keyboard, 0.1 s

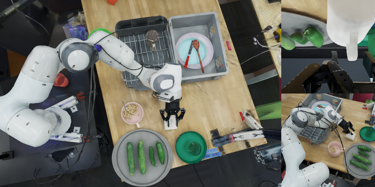R 180 1016 -12, 6 51 -86, 100 1 8, 43. Camera 1114, 0 99 16, 100 0 0

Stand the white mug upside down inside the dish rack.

> f1 x40
